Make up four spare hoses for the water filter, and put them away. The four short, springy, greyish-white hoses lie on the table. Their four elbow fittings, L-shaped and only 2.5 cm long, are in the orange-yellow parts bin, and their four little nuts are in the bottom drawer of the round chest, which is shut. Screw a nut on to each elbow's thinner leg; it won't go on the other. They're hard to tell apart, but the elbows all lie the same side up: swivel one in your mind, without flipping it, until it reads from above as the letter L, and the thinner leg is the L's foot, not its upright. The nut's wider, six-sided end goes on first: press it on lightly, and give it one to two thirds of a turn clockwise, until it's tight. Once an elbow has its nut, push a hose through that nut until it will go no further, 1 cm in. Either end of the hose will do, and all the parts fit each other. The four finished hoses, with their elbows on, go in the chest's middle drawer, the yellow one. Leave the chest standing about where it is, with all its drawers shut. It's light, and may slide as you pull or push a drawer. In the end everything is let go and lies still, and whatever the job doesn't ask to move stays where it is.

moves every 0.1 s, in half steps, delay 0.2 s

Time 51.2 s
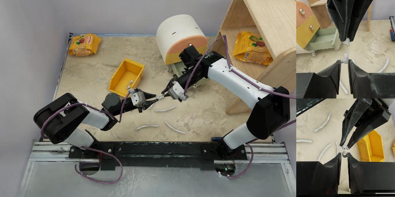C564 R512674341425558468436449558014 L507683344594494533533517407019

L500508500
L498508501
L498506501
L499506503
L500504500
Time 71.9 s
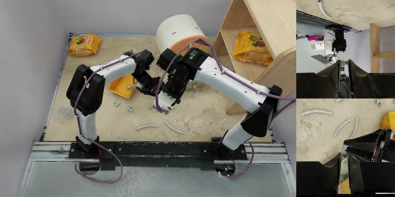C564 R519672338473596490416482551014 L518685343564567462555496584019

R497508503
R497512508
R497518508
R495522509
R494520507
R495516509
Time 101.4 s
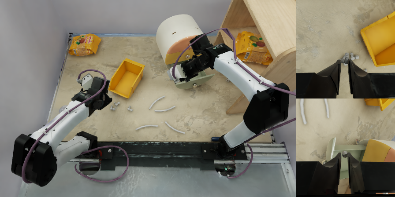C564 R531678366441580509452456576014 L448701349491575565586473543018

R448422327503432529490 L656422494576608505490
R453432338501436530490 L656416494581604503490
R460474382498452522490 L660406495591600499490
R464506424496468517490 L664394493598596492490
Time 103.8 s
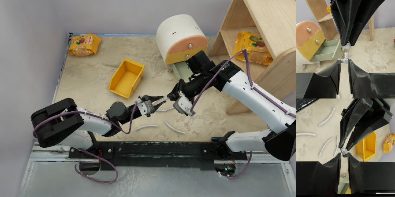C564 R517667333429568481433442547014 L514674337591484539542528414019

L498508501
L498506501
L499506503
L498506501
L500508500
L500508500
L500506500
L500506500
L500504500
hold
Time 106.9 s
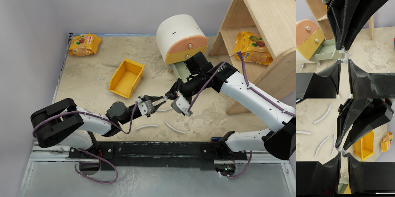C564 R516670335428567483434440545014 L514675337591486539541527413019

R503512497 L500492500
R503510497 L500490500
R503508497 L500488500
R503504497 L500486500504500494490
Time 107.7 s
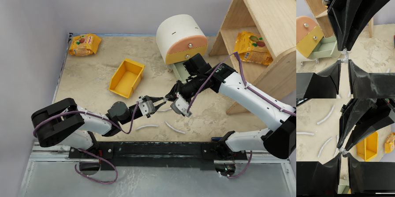C564 R516672335429568482433442546014 L514677337591488539541527413019

L498484501504498494490
L498484501504498494490
L499488498
hold
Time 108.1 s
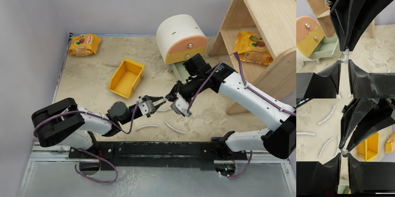C564 R516672335429568482433443547014 L514675337591486540542527414019

hold
R498498501496512502490
R498498501490524502490
R497498503480548504490
R495498504472568505490
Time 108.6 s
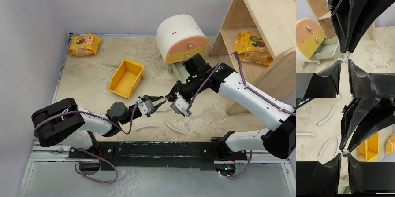C564 R516672335428567482435443550014 L514675338590486540543527414019

R495496509464588506490
R494496511456602508490
R493496516448610511490 L499496503
R494498518444616512490
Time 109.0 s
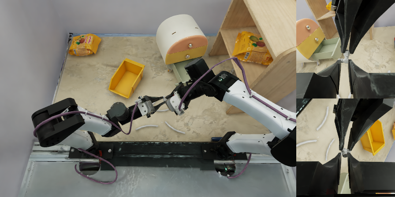C564 R515672334423564499456449574014 L514675337591485540542527414019

R496500517443618513490
R499500518445620514490
R501500517446622516490
R502498516446622516490
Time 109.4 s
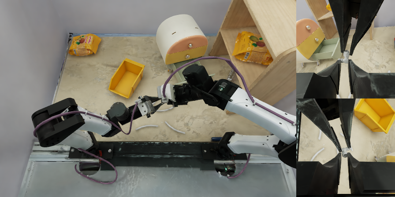C564 R515672336427565523503469595014 L514675337591486540542527414019

R505498517445622514490
R506498515447622513490
R508496514448622515490 L502494499
R509496511450622514490 L502494499
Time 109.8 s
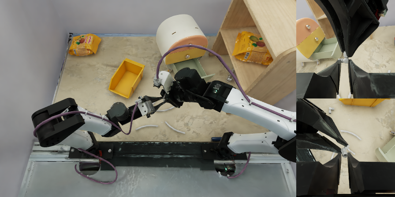C564 R514673338444571543554492584014 L514676337590486540543527414019

R510496509452622515490 L502494499
R511498506452622515490 L502494499
R511496506459612515490 L502494499
R510496504465600515490 L502494499
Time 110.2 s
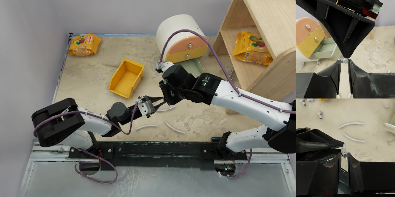C564 R515673339467581549589509545014 L514676337591486540542527413019

R506494504479572511490 L501494502
R502494506489550511490 L500494504
R499492507498530510490 L499494507
R498492510501522508490 L499494507
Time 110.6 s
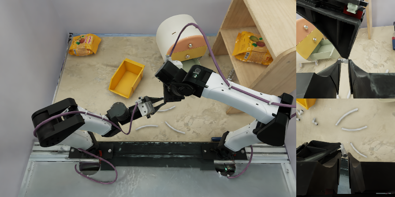C564 R517673337482587545598515510015 L515676336592486538540527412019

R496492510503516507490 L499494507
R496492510502514506490 L499494507
R496492510502512506490 L499494507
R496492510504508505490 L499494507
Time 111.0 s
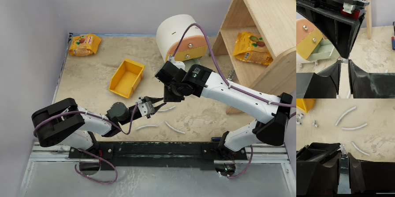C564 R517674337483588545599516504015 L515676336592486537540527412019

R495492509503504503490 L499494507
R494494507 L498496505
R496496506 L500498504
R497498503
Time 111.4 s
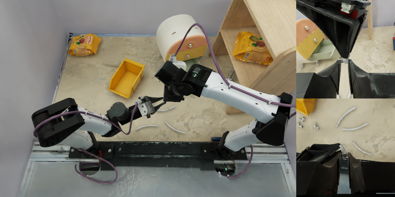C564 R517673338484587547598518501015 L514675337591485539542527413019

hold
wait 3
R498498501501498502514
R498498501501498502511
R498498501501498502510
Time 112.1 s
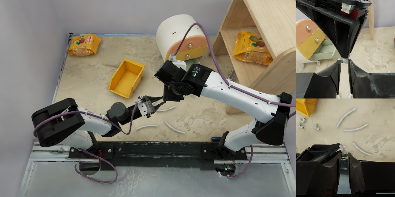C564 R516673338484587547598518500015 L514675337591485540542527414019

L500526494495504509490
L501526491495506509490
L501526491495506509490
L501526491495506509490
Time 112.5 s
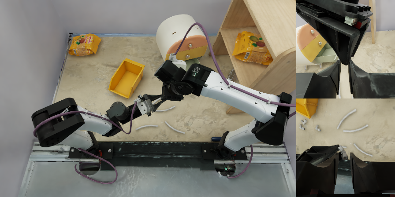C564 R516673339484586548598519500026 L514672338589481541545528415019

L501524491495506509490
R514480497 L501524491495504509490
R529462497502496499500 L501524491495504509490
R569480515510492504500 L486512497494494507490
R607498534521490509500 L472502505496480506490
R640528555531486511506 L438484523495456504490
R679556577543490495506 L408470538497432503490
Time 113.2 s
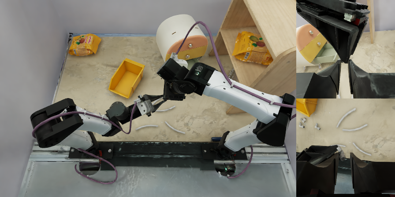C564 R517671339472585546596529504026 L514671337590482539543528414019

R713590607559500471506 L368470559497412503490
R751626630569516448500 L336470574497394503490
R713640624575514441506 L319488581493392505495
R609592622592486460506 L331540572482400518500
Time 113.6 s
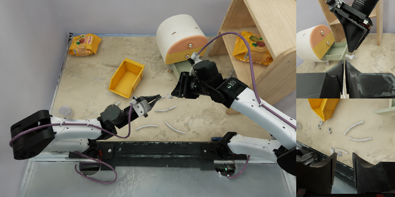C564 R543683349465572560593536510035 L502657339576473560565526429000

R542556628600476465508 L360572560477416529500
R500500500500500500500 L500500500500500500500
R500500500500500500500 L500500500500500500500
R501480491495504504500 L513498495502508499500
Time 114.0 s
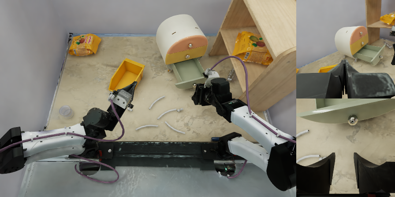C564 R557705357474564572596516521044 L483651345549471582587519455000

R507506497 L493502503
R507514495 L495506504
R504504500 L500516506495496504500
R505504502 L503520507494496507500
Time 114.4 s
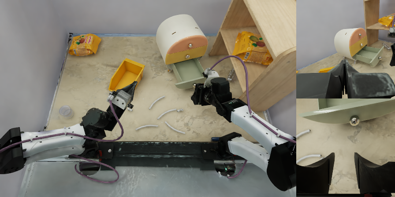C564 R556702355472565571596519520044 L485649344552467579585519451000

R505504502 L501520508494496507500
R505502502 L500518506495496504500
R503500503 L498514505495496504500
R503498503 L498510505496496502500
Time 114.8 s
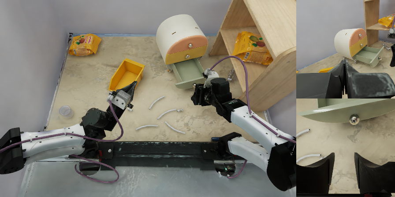C564 R556703355472565570596519520044 L485650344553469579585520451000

R503498503 L497508503
L497504503
hold
hold
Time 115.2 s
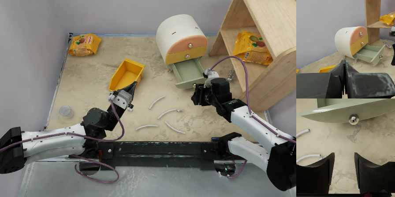C564 R557703355473565571596519520044 L485651344552470580586520452000

hold
R502498504514498497500 L492512501500498515514
R504494505527496493500 L486524502498498531506
R505488539549494488500 L473550503495498561507
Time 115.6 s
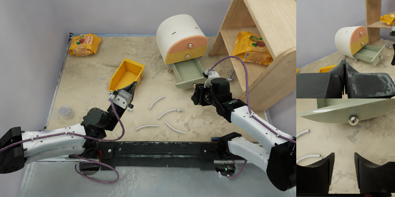C564 R557703356473565571596519520044 L485652345552471581586520452001

R505472580569492484500 L462564503494498585500
R496470606566492486500 L458588504490504612505
R489466615558494489500 L456614503483508632505
R484466604545496494500 L451642501471516644508
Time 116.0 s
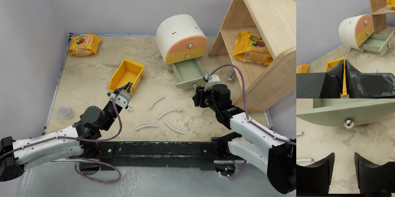C564 R558706361474551582596507526044 L478655346553486584581540456006

R484460591538498502500 L444652495460524644506
R480448582532498504500 L433656491443536634509
R477446576526498506500 L429658486430546624506
R470444590525498507500 L424660479412556601511
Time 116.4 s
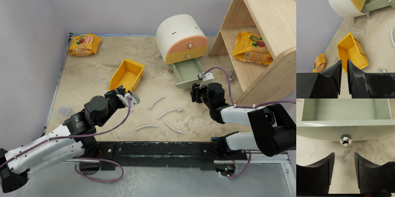C564 R558711370476546586596500527044 L469673349548534581542572445015

R466450601522498506500 L428658471400566578507
R464462612519498505500 L438648465394568546510
R462460617522498506500 L450634462395566519506
R462458622523498508500 L478608463415556498506
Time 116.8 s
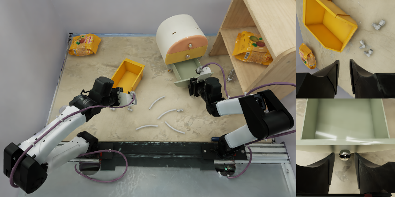C564 R555710381475542587596500527044 L452697351527585545502546411027

R461456620523498508500 L500582468435546490500
R463456610520498507500 L519542473464536487500
R468456600520498507500 L523512482483526485500
R472458583518498506500 L520494485493516488500
